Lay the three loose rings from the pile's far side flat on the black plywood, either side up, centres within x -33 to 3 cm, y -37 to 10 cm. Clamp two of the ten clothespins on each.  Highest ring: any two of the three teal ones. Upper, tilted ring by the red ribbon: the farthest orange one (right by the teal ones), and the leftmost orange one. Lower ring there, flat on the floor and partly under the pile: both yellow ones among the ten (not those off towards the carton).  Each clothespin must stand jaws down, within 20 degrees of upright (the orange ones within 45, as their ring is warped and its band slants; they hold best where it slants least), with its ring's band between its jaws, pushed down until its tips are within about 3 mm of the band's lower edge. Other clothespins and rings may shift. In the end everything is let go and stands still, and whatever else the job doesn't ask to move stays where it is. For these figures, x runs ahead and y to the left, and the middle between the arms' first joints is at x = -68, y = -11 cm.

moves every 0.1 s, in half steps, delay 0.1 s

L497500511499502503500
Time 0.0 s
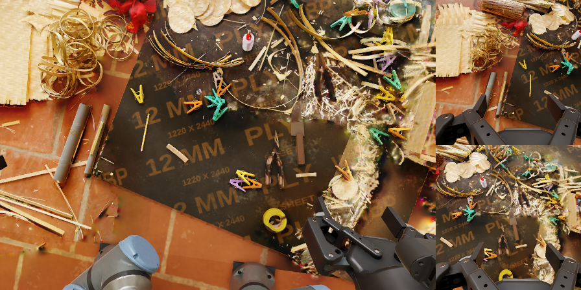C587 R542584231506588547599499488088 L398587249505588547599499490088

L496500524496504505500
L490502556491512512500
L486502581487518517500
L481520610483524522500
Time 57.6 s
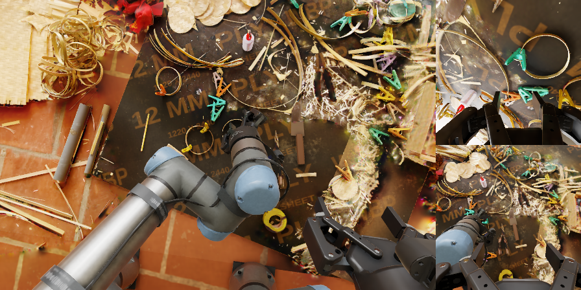C587 R542584231506588547599499488088 L503665274503590544438536430050

L437508546443468415500
L437526546435468420500
L437542546431468422500
L445558543433472433500
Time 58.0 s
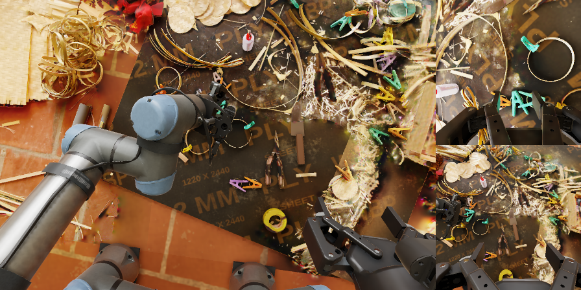C587 R542584231506588547599499488088 L491669282545588512473527408050

L450564540437476440500
L464552529454486460500
L475536520469490472500
L491514508487496489500
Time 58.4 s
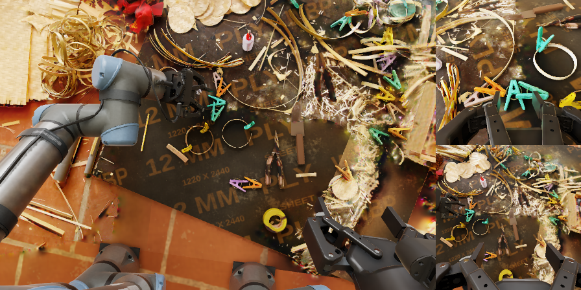C587 R542584231506588547599499488088 L484678288568573494488504401050

L495506503495498496500
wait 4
L502506499
L502514499498502501500
L500524500
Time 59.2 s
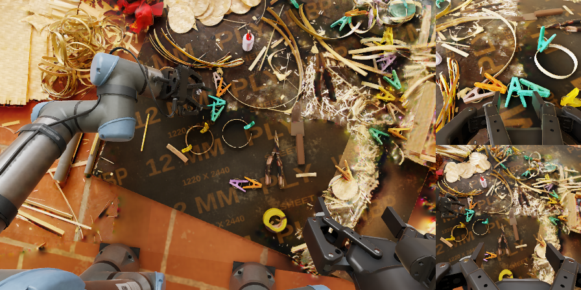C587 R542584231506588547599499488088 L483680288570571492489500401050

L500532500
L500528500
L500524500
L500514500
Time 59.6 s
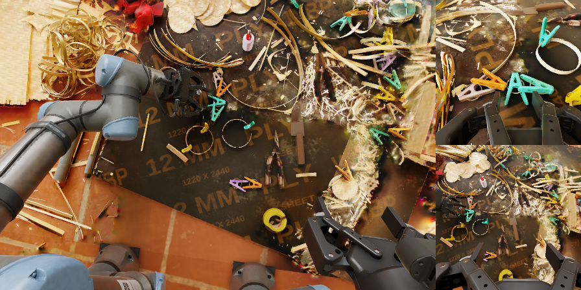C587 R542584231506588547599499488088 L483684288570571491488500401050

L500510500
L499504498500500500460
L499502498500500500460
L499502498500500500460
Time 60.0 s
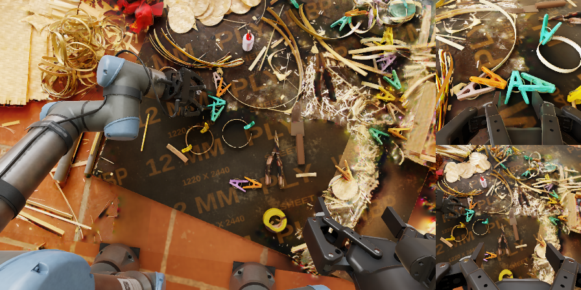C587 R542584231506588547599499488088 L483685288570571491488500401033

L500500500500500500467
L500500500500500500483
L500500500500500500483
L499496503500500500483
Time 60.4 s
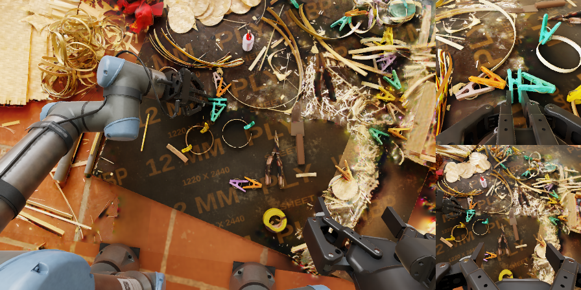C587 R542584231506588547599499488088 L483685288570571491488499401017

L498492504
L496484509
L495480515
L496482517
L498488515
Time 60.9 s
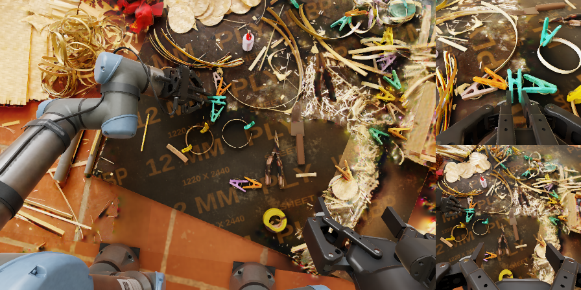C587 R542584231506588547599499488088 L483683290570571491488499401017

L500478507501502502490
L501466502504502502490
L505442485520508514490
L510426475535514523490
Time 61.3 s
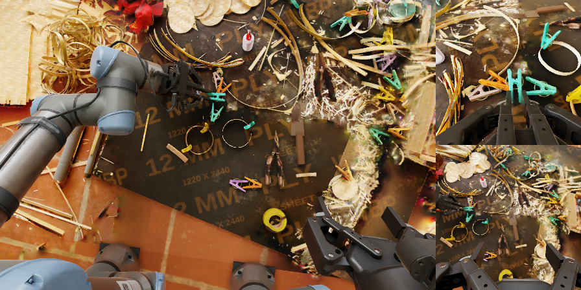C587 R542584231506588547599499488088 L483677291568573493487502401017

L517436455557528540490
L520456445568536550490
L526482435575542562490
L526490435572544568490
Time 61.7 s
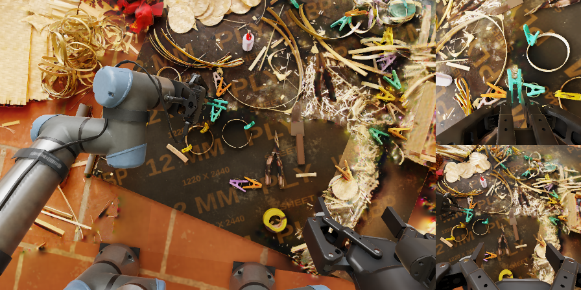C587 R542584231506588547599499488088 L486668282544589514462533414017

L526500435567546574490
L524498436561548577490
L525498433555546581490
L525496433551546586490
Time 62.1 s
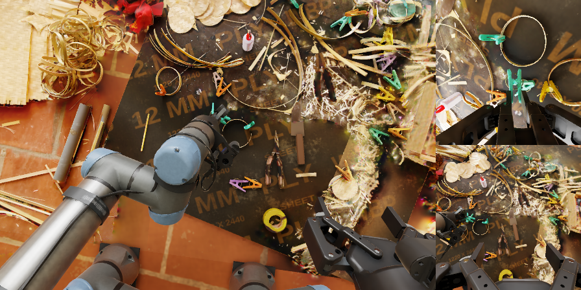C587 R542584231506588547599499488088 L490668272512591540427536441017

L523498439541538583490
L520498445534534578490
L515500460522522555490
L512498474514516538490
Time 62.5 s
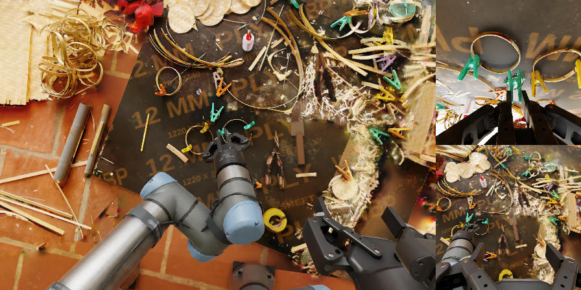C587 R542584231506588547599499488088 L494668261481576562406504467016

L505500490505506516490
L504500495502502508490
hold
hold
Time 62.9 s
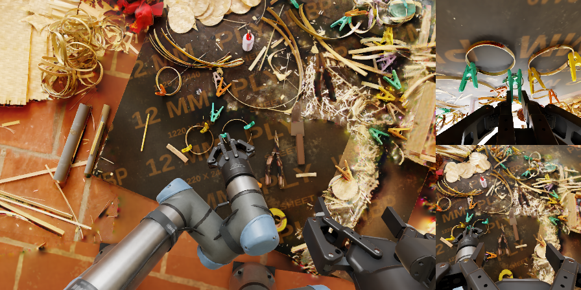C587 R542584231506588547599499488088 L494667259476571567404494472016

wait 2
L499504498
L499508498499502498490
L496516498497504499490
L496522498
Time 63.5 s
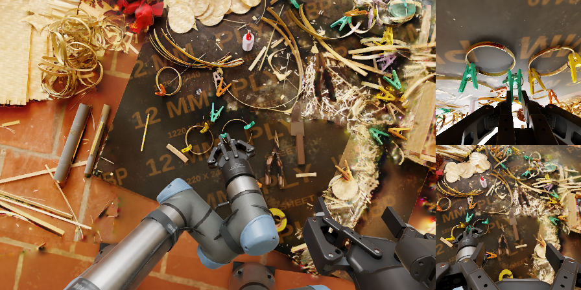C587 R542584231506588547599499488088 L494669258477571566404494473016

L496522498
L497520499
L497516499
L498514501
